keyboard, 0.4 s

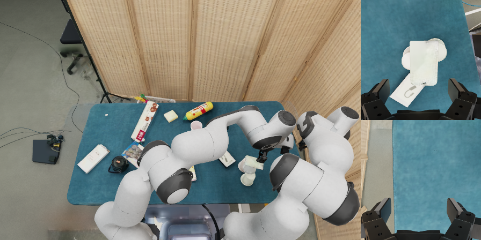R 658 1017 487, 0 100 0, -100 0 -4, 70. L 381 969 443, 0 100 4, -29 4 -96, 74. Camera 1249, -1 83 55, 100 1 0

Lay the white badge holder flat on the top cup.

L> f1
